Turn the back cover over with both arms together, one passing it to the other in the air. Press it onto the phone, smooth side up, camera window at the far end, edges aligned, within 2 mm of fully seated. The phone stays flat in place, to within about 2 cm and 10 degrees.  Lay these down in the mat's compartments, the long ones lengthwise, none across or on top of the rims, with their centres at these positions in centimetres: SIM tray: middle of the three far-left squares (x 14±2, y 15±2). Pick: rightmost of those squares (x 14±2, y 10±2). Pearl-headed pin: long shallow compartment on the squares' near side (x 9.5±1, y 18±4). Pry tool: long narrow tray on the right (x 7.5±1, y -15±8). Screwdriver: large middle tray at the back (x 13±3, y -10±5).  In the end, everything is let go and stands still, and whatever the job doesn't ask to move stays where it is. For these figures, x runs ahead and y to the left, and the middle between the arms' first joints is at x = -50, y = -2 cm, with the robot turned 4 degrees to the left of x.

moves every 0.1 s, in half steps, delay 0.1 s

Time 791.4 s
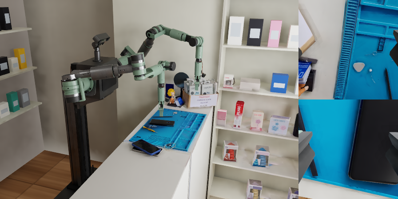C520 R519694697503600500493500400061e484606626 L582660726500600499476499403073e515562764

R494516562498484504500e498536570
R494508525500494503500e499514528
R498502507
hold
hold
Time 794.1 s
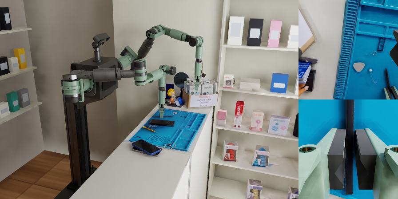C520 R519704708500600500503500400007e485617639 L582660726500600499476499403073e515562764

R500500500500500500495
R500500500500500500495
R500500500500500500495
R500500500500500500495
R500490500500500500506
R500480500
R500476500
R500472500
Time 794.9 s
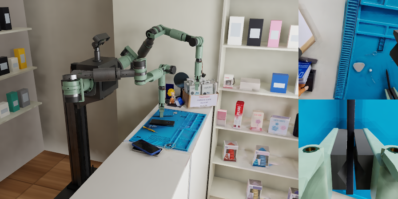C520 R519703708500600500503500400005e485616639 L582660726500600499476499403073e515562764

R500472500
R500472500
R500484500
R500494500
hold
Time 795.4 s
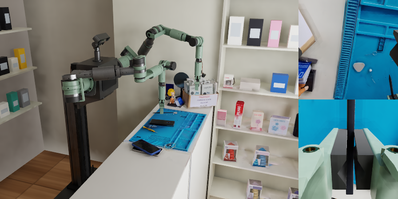C520 R519696708501600500503500400005e484612640 L582660726500600499476499403073e515562764

hold
R500500497e500500497
R504500489500494500500e501500492
R511500479500488500500e502500483
R519500468500486500500e503500475
R521500459500484500500e505500466
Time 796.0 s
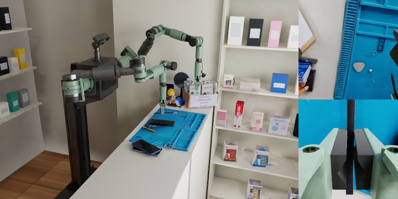C520 R521696705501600500509500400005e485612637 L582660726500600499476499403073e515562764

R525500451502480499500e504500459
R526500442502476499500e504500452
R528500434500474500500e502500450
R530500427500470500500e500500447
R529500423500468500500e499502443
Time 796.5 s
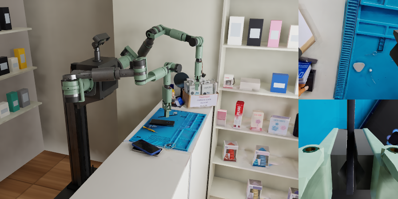C520 R528696690501600500533500406005e485612625 L582660726500600499476499403073e515562764

R527502419500468500500e497502440
R526502415500468500500e494502436
R523502412500468500500e493502435
R519504410500468500500e490502434
R516504412499466498500e488500434
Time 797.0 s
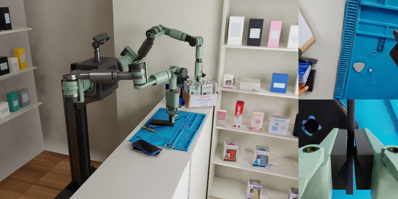C520 R534696668500600501563500422005e484613609 L582660726500600499476499403073e515562764

R513504415499468498500e486500438
R509504416500470500500e484502439
R508504418500472500500e482502443
R505506424500474500500e484502449
R501506432500476500500e483502455
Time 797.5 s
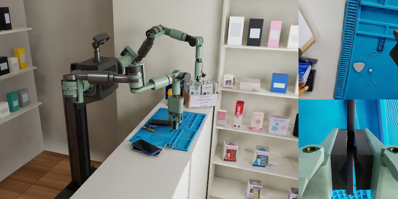C520 R537697645501600500584499445005e480613594 L582660726500600499476499403073e515562764

R500504440498478501500e485500461
R500502450498480501500e487500470
R497502460500486500500e488500471
R497502470500490500500e490500477
R499502483e494500489
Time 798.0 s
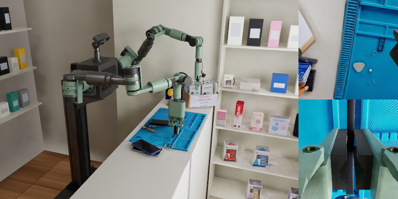C520 R537698632500600499592499462005e477613585 L582660726500600499476499403073e515562764

R501502494e498500497
hold
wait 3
R500504500
R499510498
R497514500
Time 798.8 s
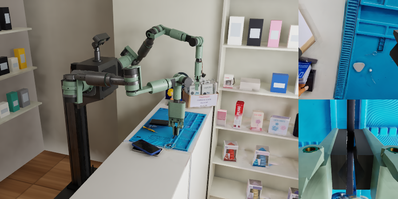C520 R537699630500600499593500463005e476613583 L582660726500600499476499403073e515562764

R498514501
R498510501
R500508503
R501506502
hold
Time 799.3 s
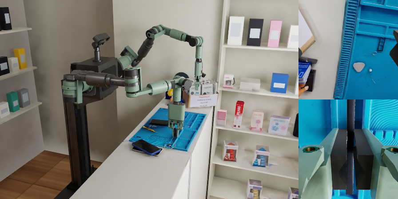C520 R537701631500600500593500464005e476615583 L582660726500600499476499403073e515562764

R500500500500500500514
R499500498500500500506
R499502498
R500502500
hold
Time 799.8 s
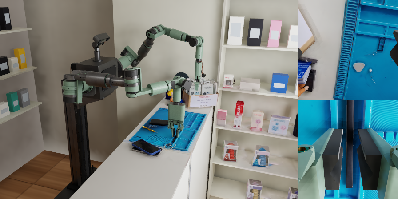C520 R537702631500600500593500464013e476615583 L582660726500600499476499403073e515562764

hold
R500492500
R500482500
R498480501500500500540
R500480500500500500540
R500480500500500500539
R500480500500500500520
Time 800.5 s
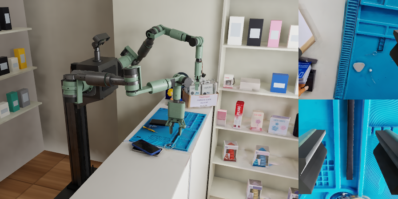C520 R536698630500600499593500464048e476613583 L582660726500600499476499403073e515562764

R500488500500500500508
R501496502
hold
hold
hold
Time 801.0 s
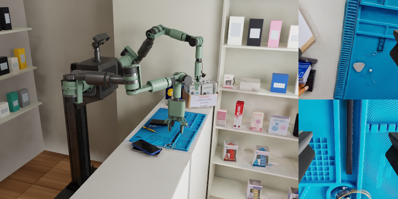C520 R536696630500600499593500463060e476611584 L582660726500600499476499403073e515562764

hold
R500498503e499498498
R499498508502504499500e500494500
R498498517502506499500e500490503
R494498525500508497500e500486507
R493496533500514497500e502480509
R490496540502516499500e502476513
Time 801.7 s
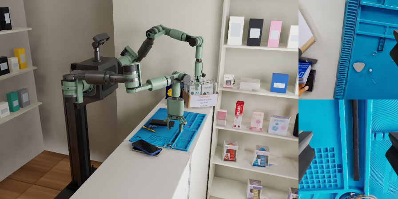C520 R536695634501600500591499459060e476610584 L582660726500600499476499403073e515562764

R487496545503518498500e501472514
R481496547504522499500e499468516
R478496547503524500500e499464518
R474498548503526500500e499462521
R468500547503530500500e497460520
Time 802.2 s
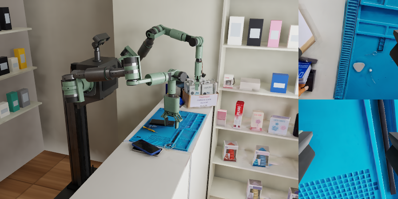C520 R531695647502600503579500438060e476601589 L582660726500600499476499403073e515562764

R464502542502534503500e497456522
R462502539502536503500e494454525
R461502535502540503500e491452524
R459504529501542504500e491452527
R459504521499544506500e489452528
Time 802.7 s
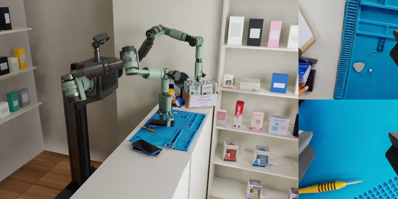C520 R522696657501600505555503416060e475590594 L582660726500600499476499403073e515562764

R459504516499546506500e486452528
R462504509498548504500e485452526
R462506503498548504500e483452528
R466504498498550504500e481454527
R470502493495552504500e481456527
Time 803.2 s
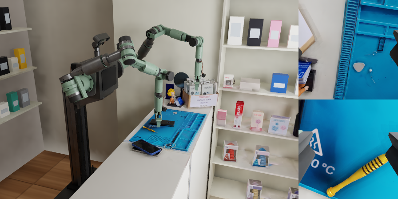C520 R510697660498600504505504400060e471576603 L582660726500600499476499403073e515562764

R474502489496550501500e481458527
R479500486496548501500e478460524
R482498483496546501500e480464523
R487498482497544500500e480466520
R491498482499540498500e481470517
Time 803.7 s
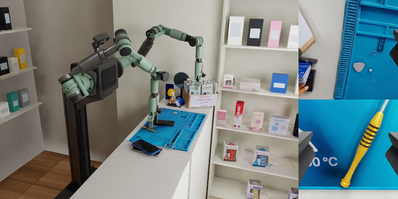C520 R504698657498600501459500409060e466566609 L582660726500600499476499403073e515562764

R492498483498536497500e483474518
R494498485496530498500e485478516
R498496487497524500500e490484513
R500496490499518498500e490488507
R499498496499508498500e494492505
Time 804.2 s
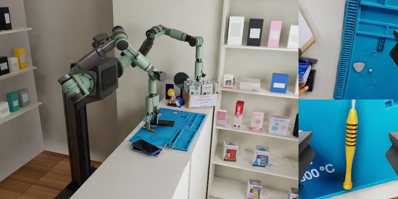C520 R502697653500600499434500425060e462560613 L582660726500600499476499403073e515562764

Re497496502
hold
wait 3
R499506498500502500495
R497512500500502500495
R498510501500500500495
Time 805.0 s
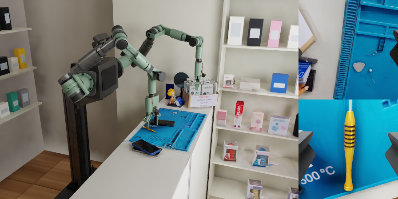C520 R502698652501600499432500427058e462560614 L582660726500600499476499403073e515562764

R498510501500500500492e507510490
R500510500500500500492e508512487
R500508500500498500492
R498508501500500500492
R500508503500500500492
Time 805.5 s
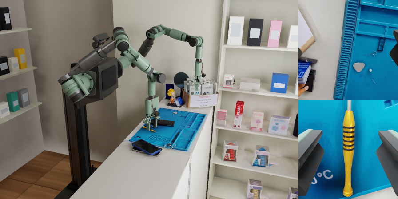C520 R501700652500600499431500427045e464562613 L582660726500600499476499403073e515562764

R500508503500500500492
R500508500500500500492
R500508500500500500492
R500510500500500500492
R500508500500500500492
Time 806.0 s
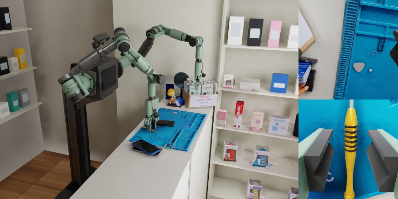C520 R501702653500600499431500427029e465563613 L582660726500600499476499403073e515562764

R500506500500500500492
R500506500500500500495
R500506500
R502502499500500500495
R502500499500500500495
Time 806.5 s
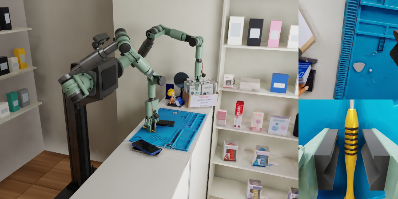C520 R501704653500600499431500427020e465564614 L582660726500600499476499403073e515562764

R500500500500500500492
R500500500500500500493
R500500500500500500494
R500500500500500500495
R500500500500500500495
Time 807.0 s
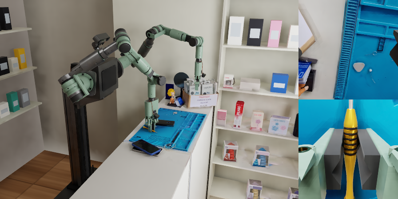C520 R501704653500600499431500427012e465564614 L582660726500600499476499403073e515562764

R500500500500500500495
R500490500500500500506
R500480500
R502474499
R500472500
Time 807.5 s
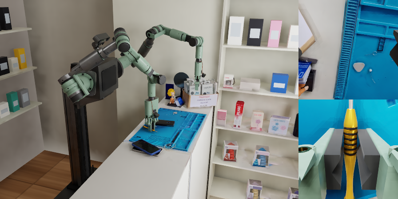C520 R501702653500600499431499427012e465563613 L582660726500600499476499403073e515562764

R500472500
R500472500
R500484500
R501496502
hold
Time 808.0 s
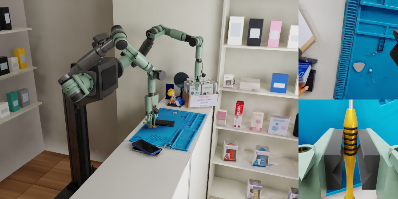C520 R501696652500600499431499427012e461560612 L582660726500600499476499403073e515562764

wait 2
Re500500497
R507500502500494500500e503504498
R516500505500486497500e504506499
R522500509500482497500e507510500
R527498509500476497500e512514499
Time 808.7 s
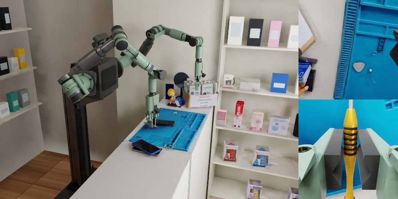C520 R504695654501600499437500423012e462561612 L582660726500600499476499403073e515562764

R533498510500472497500e514518499
R540498513499468496500e517522502
R545498513498464494500e518524501
R550498512498462494500e521526501
R551498511496460495500e521530501
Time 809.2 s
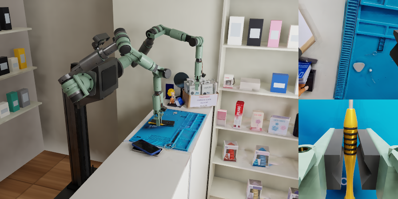C520 R514695657506600500464502407011e466566612 L582660726500600499476499403073e515562764

R554498512496458495500e521532501
R557498509496456495500e521532501
R556498505496456495500e521534501
R557498502495458496500e521536501
R557498499494458495500e521538501
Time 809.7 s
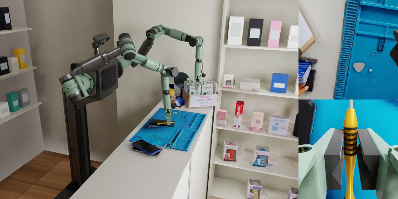C520 R528694659510599499503499400011e471573612 L582660726500600499476499403073e515562764

R556500498494458495500e520538500
R552500493493460498500e520538503
R552500488493460498500e518538501
R546504485492462499500e517538499
R543506480492466499500e517538502
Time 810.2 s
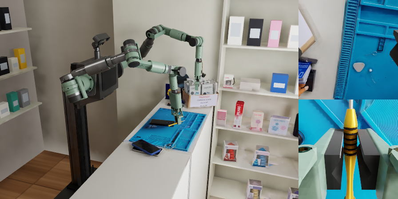C520 R544693657514599497546491412011e477584612 L582660726500600499476499403073e515562764

R540506480493468500500e514536502
R535508476494470502500e514534502
R529510475494472502500e511532502
R523510475492474503500e511532502
R519512475492476503500e510530503
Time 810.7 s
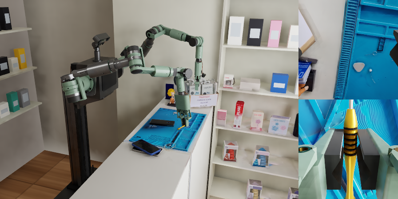C520 R554694652515599495569486429011e480592613 L582660726500600499476499403073e515562764

R517512477495480504500e507526500
R513510478495484504500e506522501
R508510481497486502500e504518499
R506508485497488502500e504514499
R505506486497492502500e504512502
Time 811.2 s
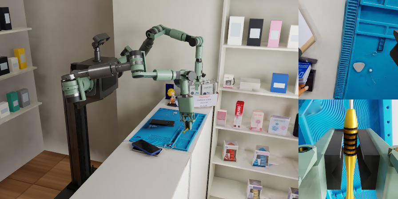C520 R558697646513599493583485446011e482599613 L582660726500600499476499403073e515562764

R502504493e502506499
Re500502500
hold
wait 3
R500508500
R500516500
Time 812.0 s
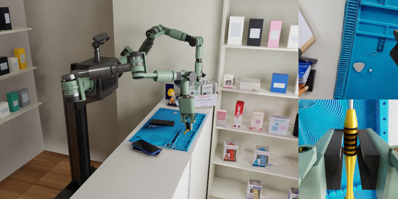C520 R559698644512599492584485448012e483600613 L582660726500600499476499403073e515562764

R499516498
R499516498
R500516500
R500516500
R500512500
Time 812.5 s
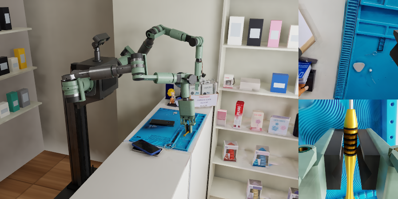C520 R559702644512599492585485449012e483602613 L582660726500600499476499403073e515562764

R500508500
R500504500
R500504500
R500502500500500500514
R500500500500500500506
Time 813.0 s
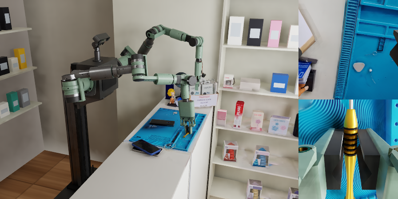C520 R559704644512599492585485449013e483603613 L582660726500600499476499403073e515562764

hold
hold
hold
hold
R500488500
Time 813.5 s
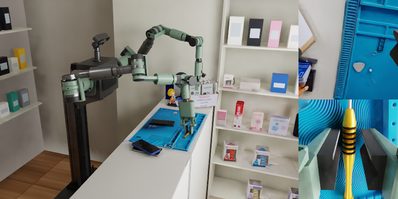C520 R559704644513599492584485449018e483603613 L582660726500600499476499403073e515562764

R500478500
R500474500500500500540
R500474500500500500540
R502474499500500500533
R502472499500500500514
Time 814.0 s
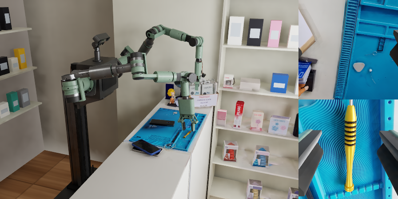C520 R558699644512599492585486449053e483601613 L582660726500600499476499403073e515562764

R500482500
R502494499
hold
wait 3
R491482484e493482480
R465440444501500502500e474442439
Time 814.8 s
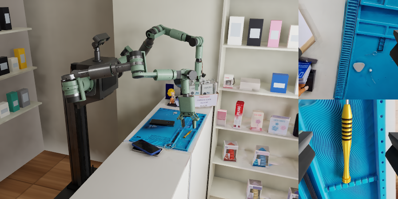C520 R558695644512599492585486449060e481597611 L582660726500600499476499403073e515562764

R429398400502500506500e444404397
R392378378506500511500e414388374
R364388384510502513500e395394371
R367414410511502512500e395418391
R408448449508502507500e428454432
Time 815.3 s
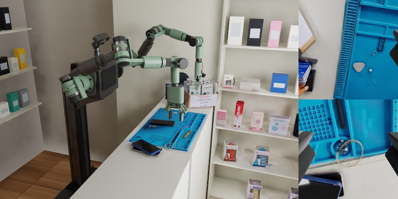C520 R535672620504600496585495448060e465576587 L582660726500600499476499403073e515562764

R464480482e472484473
R493496498
hold
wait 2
L496506498e499500498
L483526491500494500500e495498496
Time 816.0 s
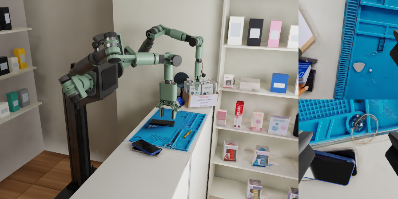C520 R523666614501600499585499448060e456570578 L582661726500600499476499403073e515562764

L464548482501488502500e489494496
L443566475501486502500e485490494
L427578473500484500500e481486495
L412584477500484500500e475484494
L401584482500486500500e476486491
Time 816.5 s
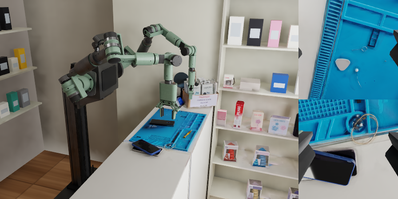C520 R523666614501600499585499448060e456570578 L570675721500600500489500401073e512560763

L398576487500488500500e477486493
L399566496500492500500e478488494
L413552501500496500500e481490495
L431538502500496500500e485494494
L458520501e490496497
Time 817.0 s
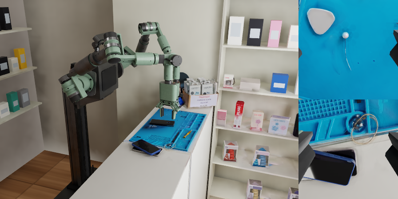C520 R523666614501600499585499448060e456570578 L542695719499600500501500400073e506556761

L487506502e496498498
hold
hold
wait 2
L497504500500500500495
L496508501500500500495
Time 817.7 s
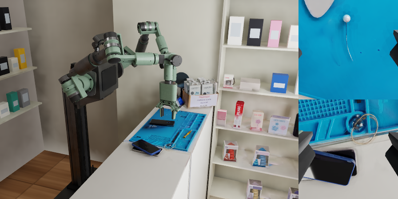C520 R523666614501600499585499448060e456570578 L538697719500600500500500400073e505556761

L497510502500500500495
L498508501500500500492
L497506500500500500492e516504508
L497506500500500500492e520504510
L498506501500502500492
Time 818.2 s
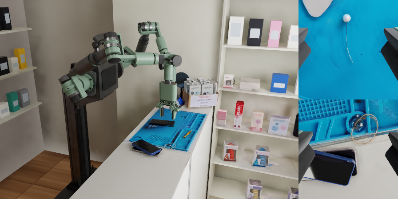C520 R523666614501600499585499448060e456570578 L537699719500600500501500400061e506556761

L497506500500500500492
L497506500500500500492
L498506501500500500492
L499506498500500500492e516506508
L497508500500500500492e519506508
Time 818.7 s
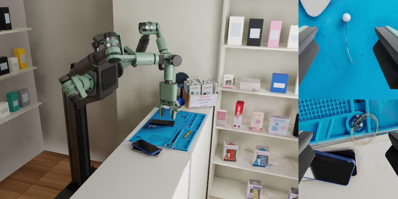C520 R523666614501600499585499448060e456570578 L537700719500600500501500400046e507557761

L501510502500500500492
L504514502501500502492
L501514502501500502492
L500510500500500500492
L500508500500500500492
